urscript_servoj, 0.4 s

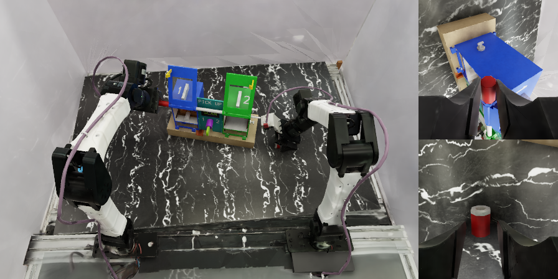R joints 2 112 71 -45 -30 -83, 353 -240 19, 4 50 -87, 100 -6 1, 43. L joints -11 97 86 -46 -4 -89, 424 197 200, 55 -4 -83, 81 -19 55, 18. Camera -184 18 967, 51 1 -86, -2 -100 -3
servoj([0.0292, 1.9577, 1.2332, -0.7810, -0.5213, -1.4535]) # right
rq_move(133) # right
servoj([-0.1980, 1.6872, 1.4982, -0.8024, -0.0668, -1.5488]) # left
rq_move(205) # left

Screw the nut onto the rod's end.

servoj([0.0279, 1.9624, 1.2262, -0.7772, -0.5308, -1.4469]) # right
rq_move(227) # right
rq_move(240) # left
